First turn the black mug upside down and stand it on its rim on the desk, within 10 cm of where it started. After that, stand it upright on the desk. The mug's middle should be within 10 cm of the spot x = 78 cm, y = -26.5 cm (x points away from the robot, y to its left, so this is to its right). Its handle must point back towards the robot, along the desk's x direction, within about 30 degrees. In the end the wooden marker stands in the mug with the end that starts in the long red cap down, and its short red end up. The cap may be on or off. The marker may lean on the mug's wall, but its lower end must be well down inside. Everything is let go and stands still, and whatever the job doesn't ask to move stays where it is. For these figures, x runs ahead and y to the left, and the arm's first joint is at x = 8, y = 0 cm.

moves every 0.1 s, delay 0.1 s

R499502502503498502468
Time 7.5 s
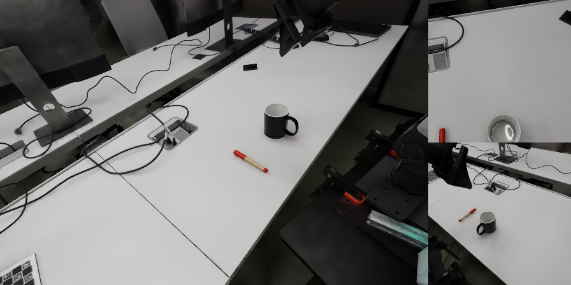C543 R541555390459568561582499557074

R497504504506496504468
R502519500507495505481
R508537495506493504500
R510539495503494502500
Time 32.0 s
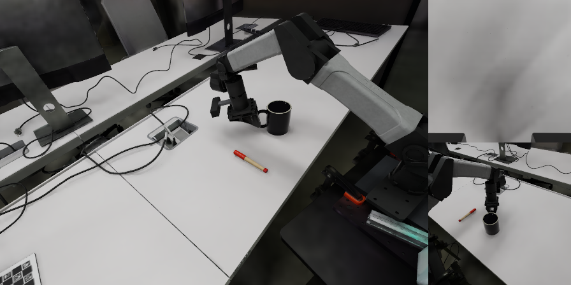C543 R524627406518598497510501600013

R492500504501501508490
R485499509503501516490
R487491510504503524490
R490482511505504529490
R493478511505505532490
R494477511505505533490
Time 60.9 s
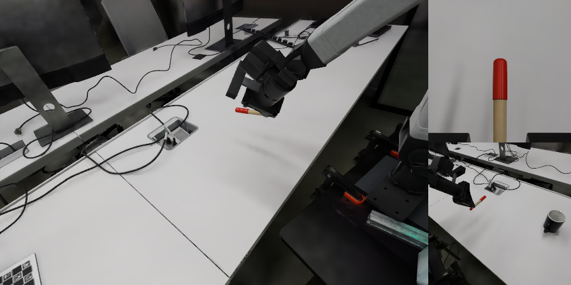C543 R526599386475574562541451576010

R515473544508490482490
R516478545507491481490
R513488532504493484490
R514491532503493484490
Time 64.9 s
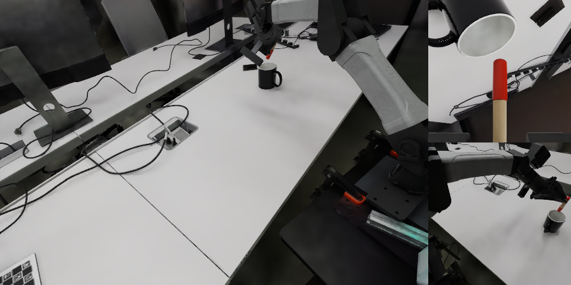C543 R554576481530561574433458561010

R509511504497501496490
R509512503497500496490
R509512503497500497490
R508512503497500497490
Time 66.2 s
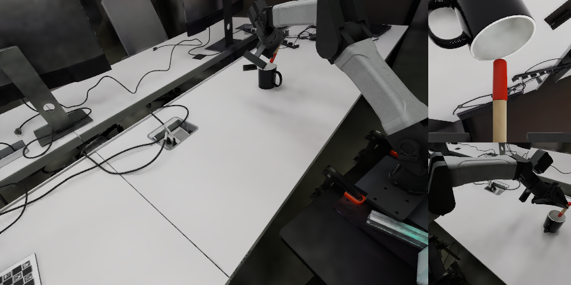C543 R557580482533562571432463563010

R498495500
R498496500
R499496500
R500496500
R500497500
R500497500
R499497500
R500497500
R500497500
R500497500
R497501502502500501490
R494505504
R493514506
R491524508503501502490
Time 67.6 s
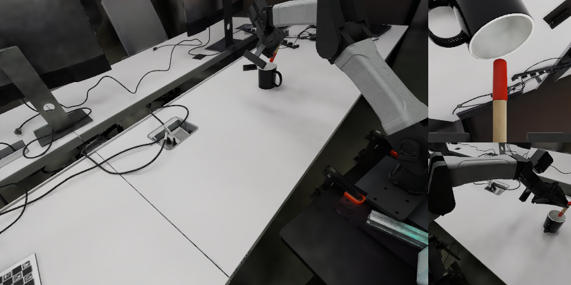C543 R557579482532562572432463563010

R489538509
R488551508
R488554506499501500490
R489551505
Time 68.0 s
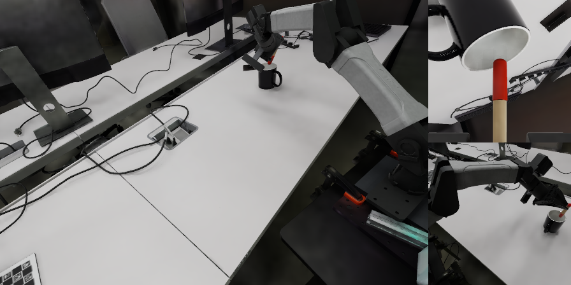C543 R555585484532561572432461563010

R491541505500501500490
R493534505
R494526504
R495521503
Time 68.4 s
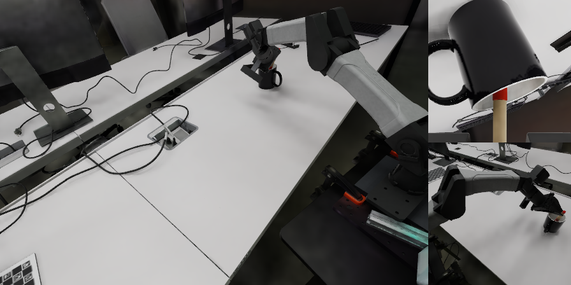C543 R554596485532563571432464563010

R495518502502501500530
R496518501501501500530
R496518501501501500527
R497519500500501500505
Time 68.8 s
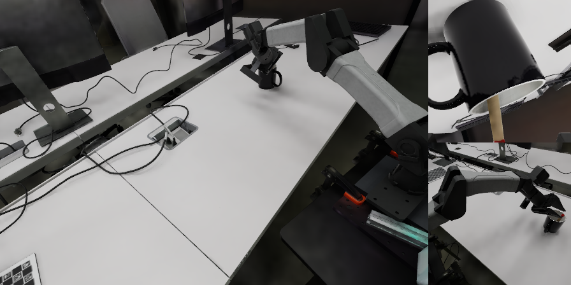C543 R553596485532562572432462563038

R497519500
R497519500
R497518499
R498511499
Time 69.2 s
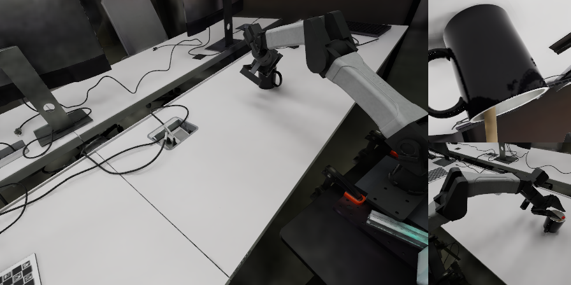C543 R553599485532562571432463563039

R499502500
R499491496503501501500
R499485492503502501500
R496477479
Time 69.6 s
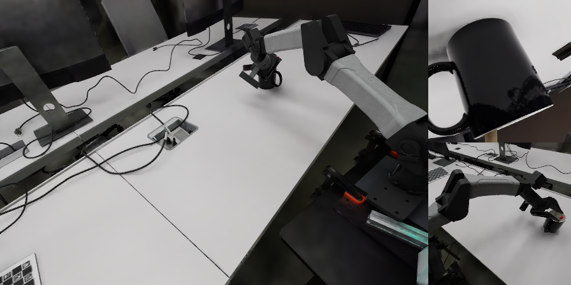C543 R552603485533562571432463564039

R492460469500501500500
R490438467
R492433480506500503500
R496432479505500502500
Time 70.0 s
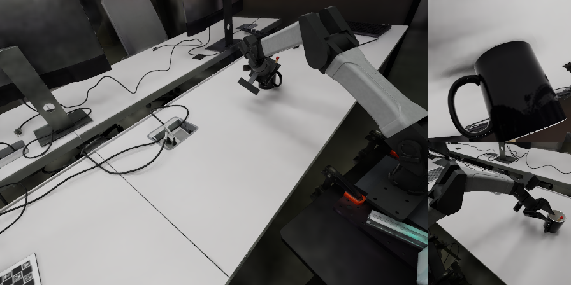C543 R548599476533563570432465564039

R503447481503500501500
R505461479
R506474484
R504479488
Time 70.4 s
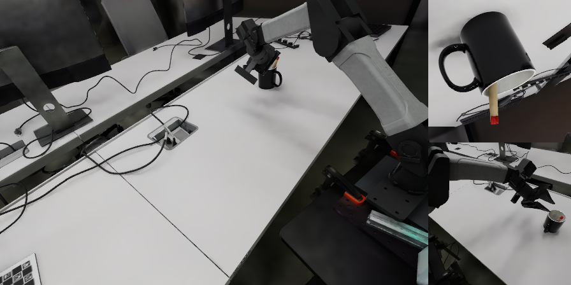C543 R548589473533561572433461563039

R504482489
R505482490
R506482490
R506482490
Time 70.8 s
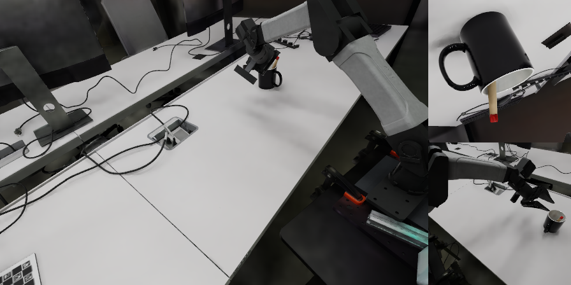C543 R547589473533561572432462563039

R505482492
R503483496
R501488498
R500498499
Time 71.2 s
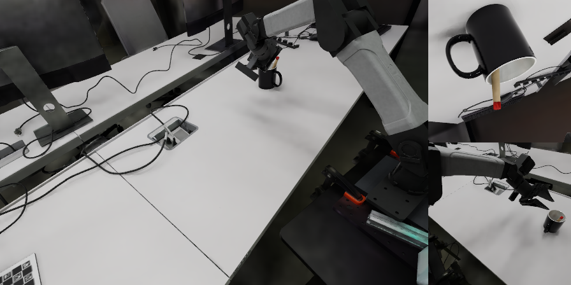C543 R549584470533561572432462563039

R500505500
R500508500
R500506500
R500506501
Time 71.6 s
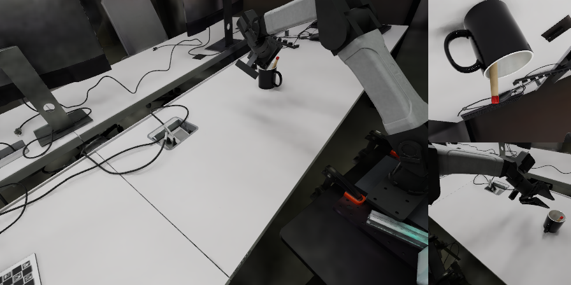C543 R549583470533561572432462563039

R500506501
R500506501
R500506501
R500506501
R500505501
R500505501
R500505500
R500505500
R500505500
R500504501
R500503501
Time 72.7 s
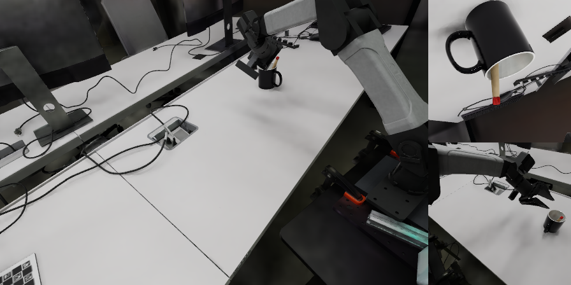C543 R549583470533561572432463563039

R499503501
R500503501
R499503501
R499503501
R499502501
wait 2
R499497501
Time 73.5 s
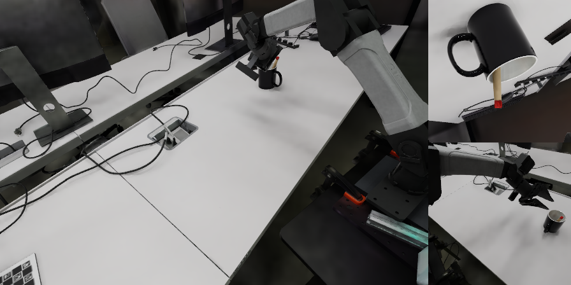C543 R549585470533562571432463564039

R499497501
R499497501
R500497501
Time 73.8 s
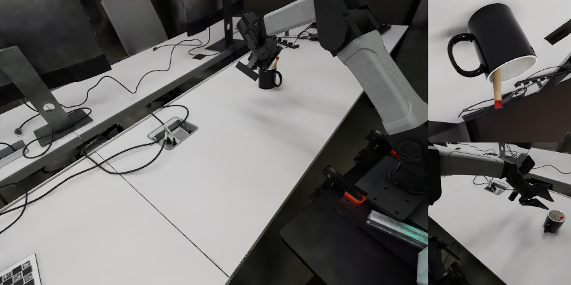C543 R549585470533562571432463564039

done
